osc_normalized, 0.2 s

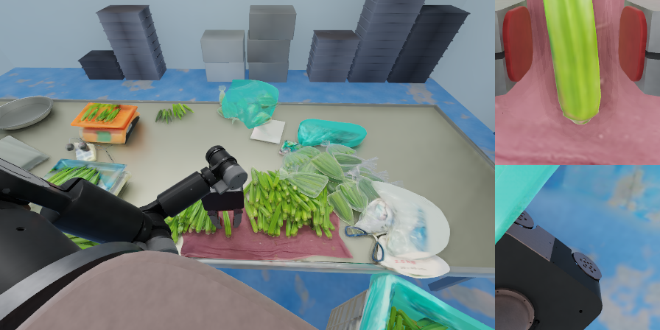R 143 -562 66, 0 0 -100, -79 -61 0, 106. L 384 331 22, 0 1 -100, 53 -85 0, 52. Base. Head 30 48. Camera 66 41 862, 57 34 -74, 50 -86 -1

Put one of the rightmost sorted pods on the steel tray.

[0.000, 0.000, 0.000, 0.000, 0.000, 0.000, -1.00, 0.000, 0.000, -0.010, 0.000, 0.000, 0.000, 0.09, 0.000, 0.000, 0.000, 0.000, 0.000]
